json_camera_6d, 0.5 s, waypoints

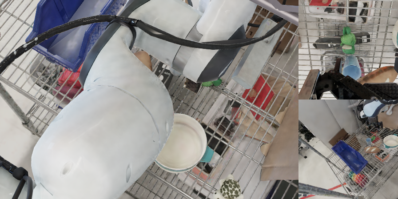R 114 -66 1027, -3 31 95, -48 83 -28, 88. Camera 1075, 0 -34 -94
{"arm": {"position": [0.114, -0.066, 1.027], "rotation": [0.874, 0.470, -0.123, -0.485, 0.828, -0.282], "gripper": 0.088}}

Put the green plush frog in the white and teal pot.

{"arm": {"position": [0.140, -0.062, 1.112], "rotation": [0.926, 0.366, -0.094, -0.377, 0.891, -0.254], "gripper": 0.088}}
